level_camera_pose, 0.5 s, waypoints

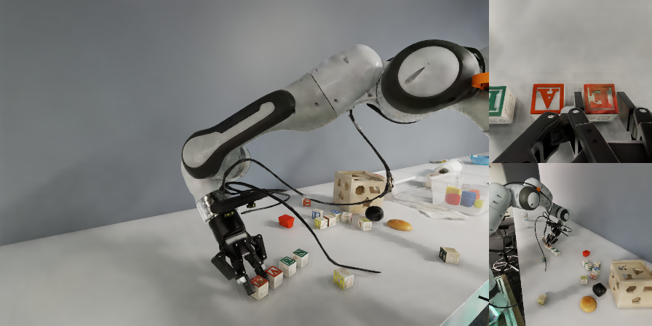R 29 351 450, 48 70 -52, -73 0 -68, 38. Camera 372, 0 19 98, 100 -1 0
R507588363548570448427500432038

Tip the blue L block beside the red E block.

R507585363548570448427500432038
